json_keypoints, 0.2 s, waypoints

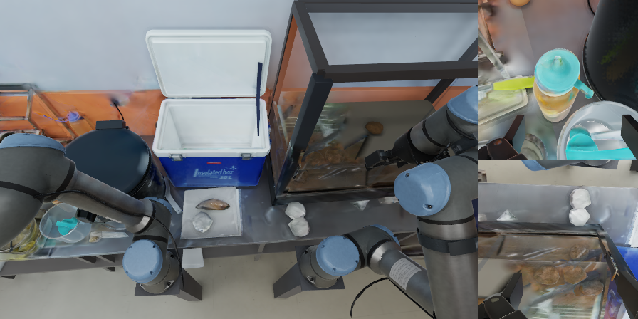R 189 -400 628, 18 1 -98, -10 100 0, 87. L 286 847 261, 55 -17 -82, -28 -96 2, 88. Camera -164 24 1234, 54 -3 -84, -3 -100 2
{"right": {"points": [166.9, -402.1, 746.1, 193.9, -453.8, 628.4, 183.6, -347.1, 627.9]}, "left": {"points": [220.3, 867.3, 358.9, 271.1, 794.8, 261.7, 301.0, 898.2, 259.7]}}

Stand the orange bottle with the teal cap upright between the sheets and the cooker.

{"right": {"points": [166.8, -402.5, 745.9, 194.7, -453.6, 628.1, 182.8, -347.1, 627.8]}, "left": {"points": [213.3, 883.5, 350.3, 272.4, 811.4, 257.5, 300.2, 915.4, 256.9]}}
